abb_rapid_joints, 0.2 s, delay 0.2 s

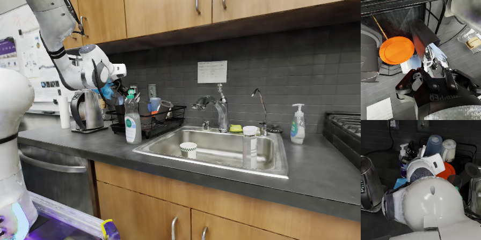R joints 14 2 -4 -142 -2 198 29, 638 122 209, 78 15 -60, 10 93 37, 50. Camera -179 -566 258, 90 39 -19, 39 -92 -3
MoveAbsJ [14.1,1.7,-3.8,-142.4,-2.1,197.8,28.6], vmax, fine, tool0;
g_MoveTo 49.8;

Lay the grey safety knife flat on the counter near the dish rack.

MoveAbsJ [14.2,2.3,-4.1,-141.9,-2.6,198.1,28.9], vmax, fine, tool0;
g_MoveTo 50.5;
